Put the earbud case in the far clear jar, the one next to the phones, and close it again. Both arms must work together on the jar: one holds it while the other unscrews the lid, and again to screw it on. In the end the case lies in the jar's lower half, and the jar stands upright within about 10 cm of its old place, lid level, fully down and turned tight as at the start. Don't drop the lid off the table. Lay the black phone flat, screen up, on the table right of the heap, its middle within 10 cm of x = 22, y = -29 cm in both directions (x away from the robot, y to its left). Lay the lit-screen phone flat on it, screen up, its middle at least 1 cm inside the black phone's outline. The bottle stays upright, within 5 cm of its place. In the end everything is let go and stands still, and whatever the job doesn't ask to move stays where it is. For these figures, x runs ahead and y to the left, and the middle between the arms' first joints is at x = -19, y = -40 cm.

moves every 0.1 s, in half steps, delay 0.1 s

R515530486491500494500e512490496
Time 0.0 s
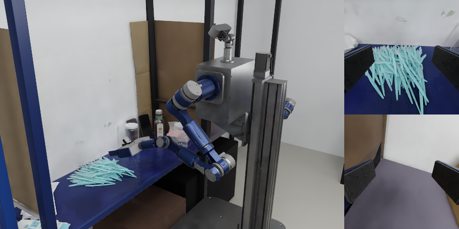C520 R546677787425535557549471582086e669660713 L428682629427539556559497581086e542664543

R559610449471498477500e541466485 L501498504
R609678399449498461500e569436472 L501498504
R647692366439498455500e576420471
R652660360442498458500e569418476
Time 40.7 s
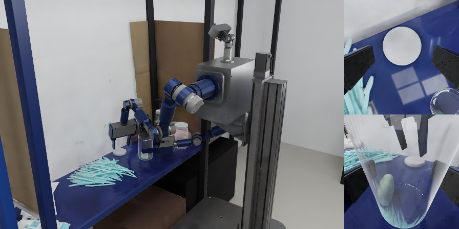C520 R457707687402516508508500600083e600666690 L423710699481593531586500552085e481654621

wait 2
L497510502
L493522508
L493524510
L493524510500498500500
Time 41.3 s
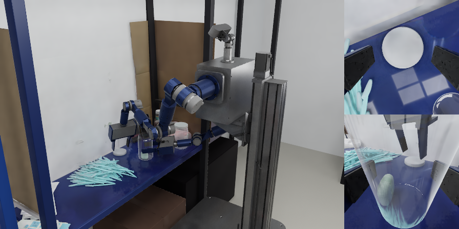C520 R457707687402516508508500600083e600666690 L422713700481593531586500552085e481654621

L493520508
L495520506
L494524509
L498516507
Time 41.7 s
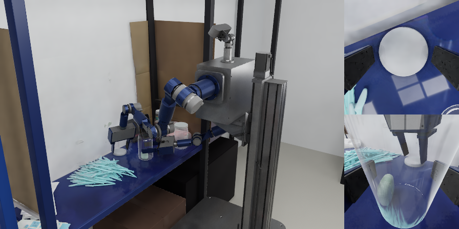C520 R457707687402516508508500600083e600666690 L420718702481593531585500552085e480653622

L496512505
L496516505
L498510504500500500460
L498502501500500500460
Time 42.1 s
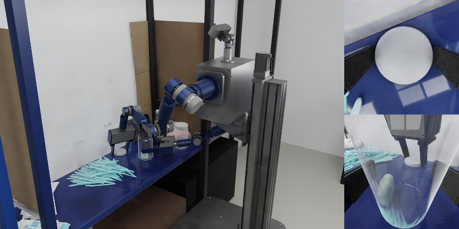C520 R457707687402516508508500600083e600666690 L420721703481593531585500552082e479652622

L500500500500500500460
L500500500500500500460
L500500500500500500460
L502486499
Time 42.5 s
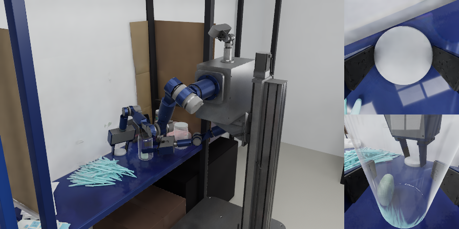C520 R457707687402516508508500600083e600666690 L420721703481593531585500552079e479652622

L503474500500496500490
L506458498500492500490
L512446496500488500490
L524436492500484500490
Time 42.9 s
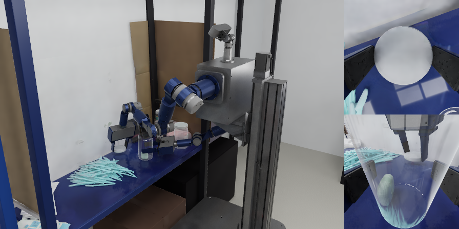C520 R457707687402516508508500600083e600666690 L420714702479593530583500556079e480652623

L533426488500480500490
L539426486500476500490
L543428483498474501490
L547430483500474500490
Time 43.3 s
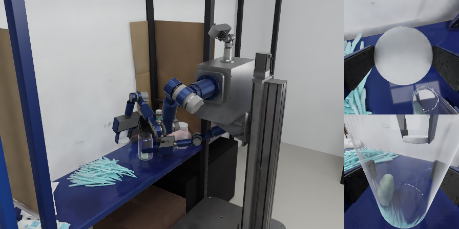C520 R457707687402516508508500600083e600666690 L427699700474593526572501569079e487652626

L548434484500472500490
L550436483500470500490
L550438483500472500490
L530466490500484500490
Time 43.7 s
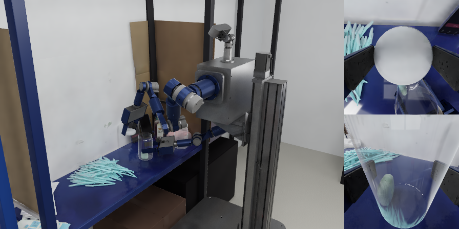C520 R457707687402516508508500600083e600666690 L437684696469593520555501583079e495651631

L509492498
hold
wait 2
L504500499e499502498
L518502494500492500490e501506494
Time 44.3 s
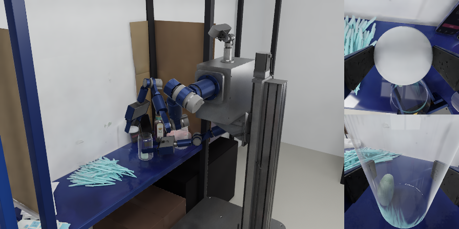C520 R457707687402516508508500600083e600666690 L440681695468593518552501586079e498650633

L536504485499482498490e506512491
L550506480499478498490e509516488
L559506479500476500490e510518487
L564508475500474500490e512518486
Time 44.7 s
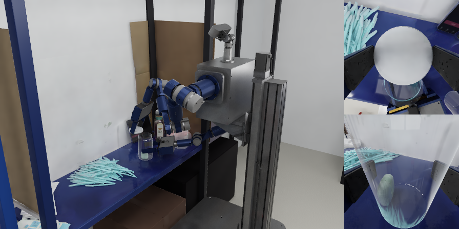C520 R457707687402516508508500600083e600666690 L448682693466593514539500592079e499652631

L557508476500478500490e510516487
L545504479498484501490e507512490
L529504486498490501490e505506494
L511502494e503504498
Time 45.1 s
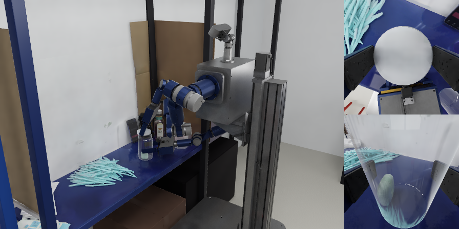C520 R457707687402516508508500600083e600666690 L459683688464593509525500597079e501655629

hold
hold
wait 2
L502504499
L502508496
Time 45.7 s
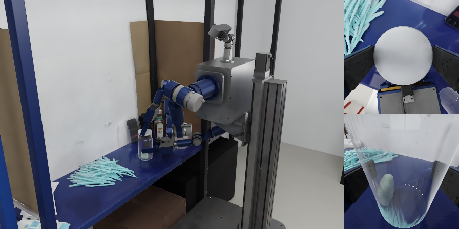C520 R457707687402516508508500600083e600666690 L460683688464593508524501597079e502656628

L500510497502498499490
L502508499
L502508499
L500508500
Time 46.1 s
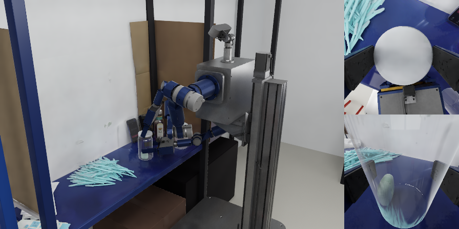C520 R457707687402516508508500600083e600666690 L460685687464593508523500597079e502657627

L500508500
L500508500
L500508500
L501506502
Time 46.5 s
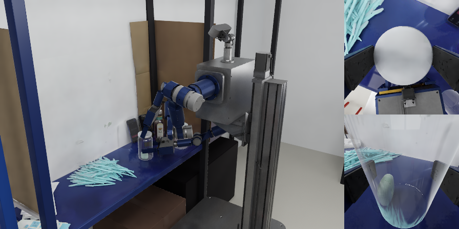C520 R457707687402516508508500600083e600666690 L460686687463593509523499597079e502658626

L503508500
L502508499
L500508500
L500508500
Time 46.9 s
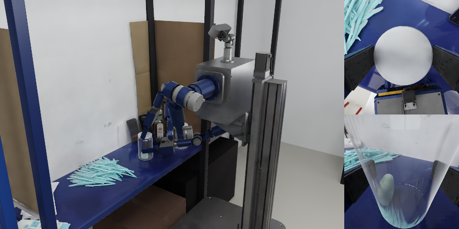C520 R457707687402516508508500600083e600666690 L460687687463593509523500597079e503658626

L501504502
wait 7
L503506498
L505510496
L503508498
L502506499499504498490
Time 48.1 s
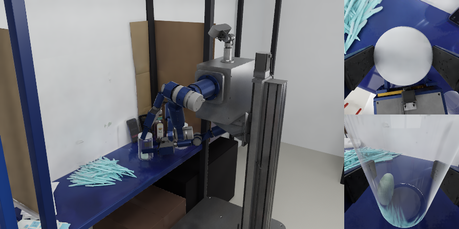C520 R457707687402517508508500600083e600666690 L460688687463592509523499597079e503659625

L503506498499506498490
L503502500499518498490
L503500500499528498490
L502502499499532498490
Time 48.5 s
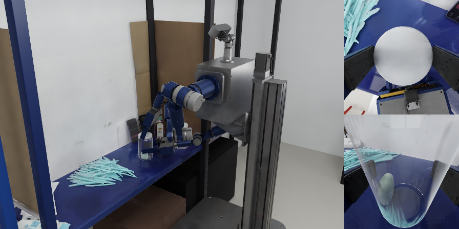C520 R457707687402517508508500600083e600666690 L460688687464593513532499595079e501660624

L502504499500536500490
L503504500500536500490
L503504500499536498490
L503502500499536498490
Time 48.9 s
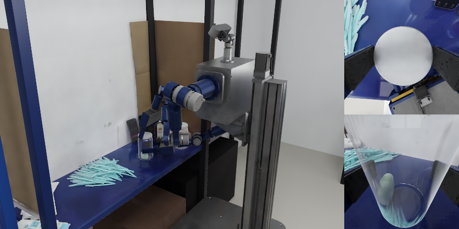C520 R457707687402517508508500600083e600666690 L460688688469592522556499583079e497662619

L502502499499536498490
L503502500500536500490
L501500502500536500490
L500500500499536498490
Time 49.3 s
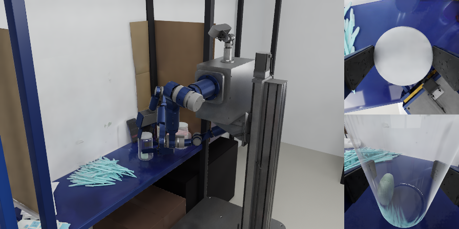C520 R457707687402517508508500600083e600666690 L460688688476593529576500565079e491664614

L502500499499536498490
L503500500500536500490
L501498502500536500490
L501498502500536500490
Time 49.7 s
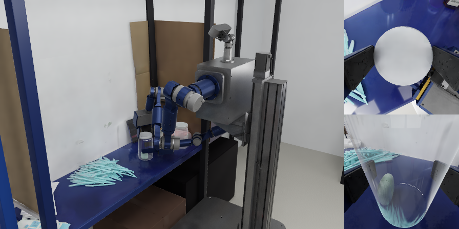C520 R457707688402517508509500600083e600666690 L460688688485593534591500541079e485663611

L500498500502536499490
L500500500500536497490
L502500499500536500490
L502498499500538500490
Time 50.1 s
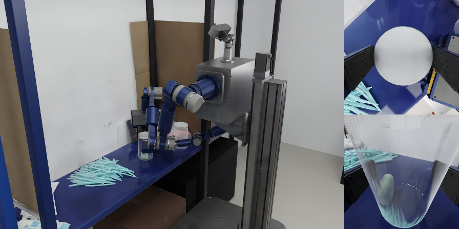C520 R457707688402517508509500600083e600666690 L461688688495593537599499515079e479662608

L503500500500536500490
L501500502500528500490
L500500500500518500490
L500500500500516500490
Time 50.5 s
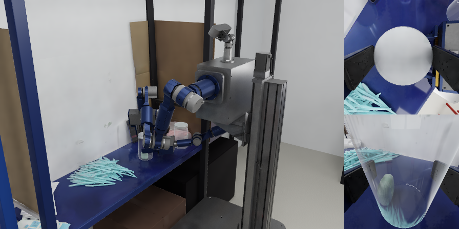C520 R457707688402517508509500600083e600666690 L461688688503593537600499493079e473660606

L500500500500516500490
L502500499500516500490
L502500499500516500490
L501500502500516500490
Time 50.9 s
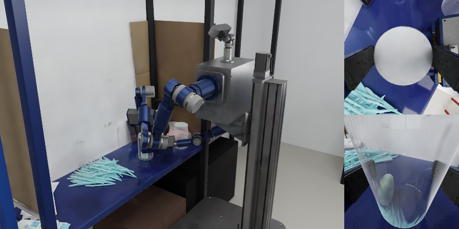C520 R457707688402517508509500600083e600666690 L461687688508593537598499483079e471659606

L501500502500520500490
L500500500500500500490
L500500500500500500490
hold
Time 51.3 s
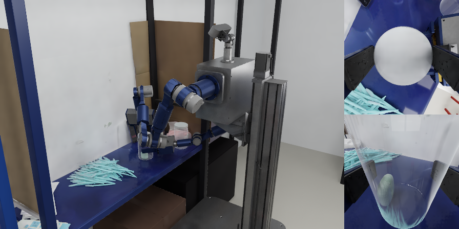C520 R457707688402517509509500600083e600666690 L460687688510593536598497481079e470658606

hold
hold
hold
R500500500498500501514
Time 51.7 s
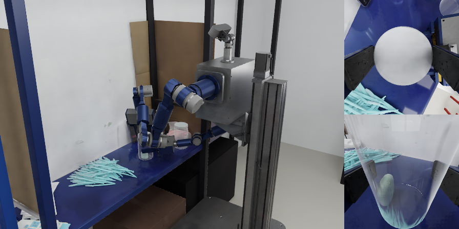C520 R457707688402517509509500600083e600666690 L460687688510593536598497481079e470658606

hold
hold
hold
hold
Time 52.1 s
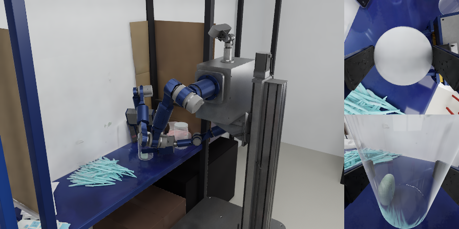C520 R457707687402516508509501600088e600666690 L460687688510593536598498478079e470658606

hold
R512492499
R526484498
R551468495
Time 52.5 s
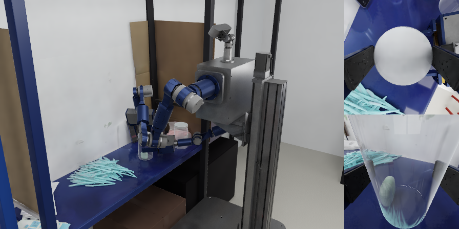C520 R458705687402516508509501600087e602666689 L460687688510593536598497479079e470658606

R572454494
R545474494
R513498498
hold
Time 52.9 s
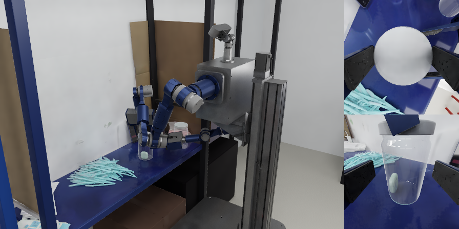C520 R469699686402516508508501600087e615668688 L460687688510593536598497479079e470658606

hold
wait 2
L495488504
L489478508
L472468516
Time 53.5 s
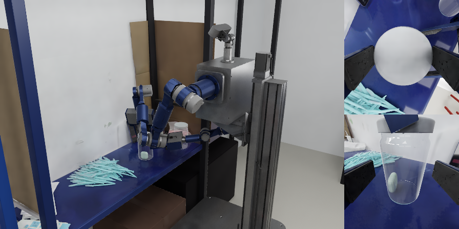C520 R469700686402516508508501600087e615668688 L460687688511593535598497479079e469656607

L462460526
L451454534
L440448540
L463466525
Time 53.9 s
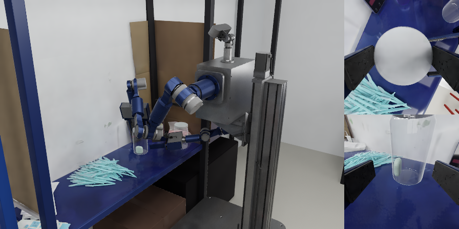C520 R469699686402516508508501600087e615668688 L451679693511593534598496480079e464649613

L490488507
L500498500
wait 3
L488504511500492500490e501498504
L463516530500474500490e505492514
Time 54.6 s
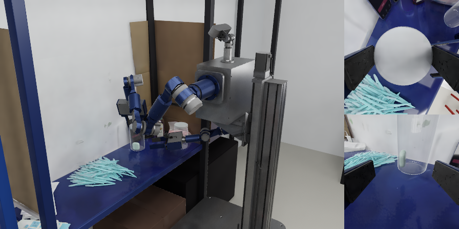C520 R469699686402516508508501600087e615668688 L448676696510593535598496481079e462645616

L432528550500454500490e509488526
L416536555500444503490e512482533
L415538550499446506490e514482532
L429532538500456507490e510484527
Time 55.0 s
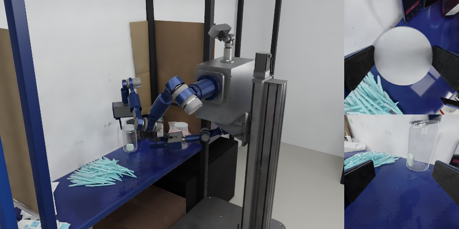C520 R469700686402516508508501600087e615668688 L433683705497593535599498515079e464642620

L455518523501472504490e507490517
L484506509501490502490e503496508
hold
hold
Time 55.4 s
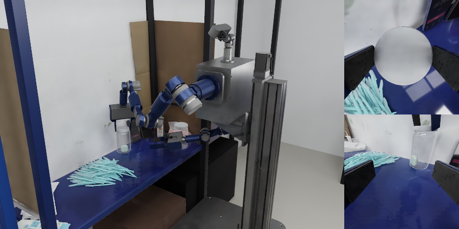C520 R469700686402516508508501600087e615668688 L425687709488593534595500532079e465640624

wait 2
L500504500
L500508500
L500508500
L500508500
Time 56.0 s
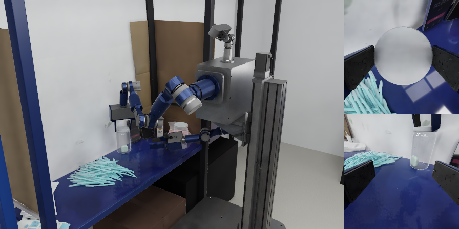C520 R469699686402516508508501600087e615668688 L426687709488593535595500532079e466641624

L500508500
L500500500
L500500500
hold
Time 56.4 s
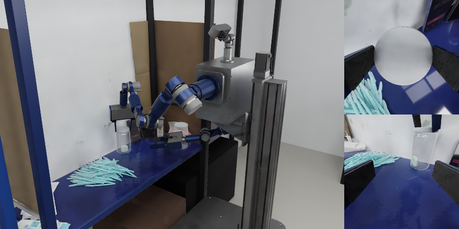C520 R469699686402516508508501600087e615668688 L425687710488593535595500532079e466641623

hold
L500502500500500500514
L502502499500500500507
hold
hold
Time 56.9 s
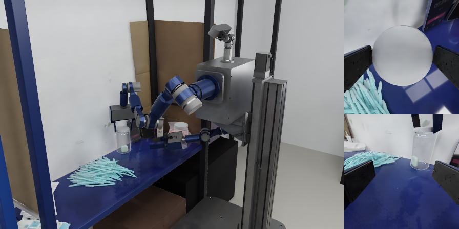C520 R469699686402516508508501600087e615668688 L426688710488593535595500532088e466641623

hold
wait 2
L501486494
L502474486501498502500
L503462470506494505500
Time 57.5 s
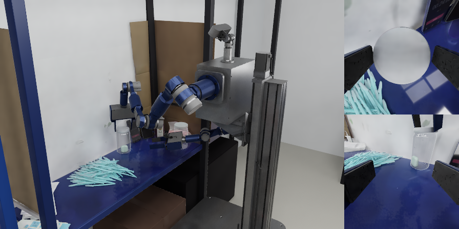C520 R469699686402516508508501600087e615668688 L426686710488593536595500532086e466642623

L505454456509490506500
L505450436510486507500
L505446426513484510500
L507448418515482514500
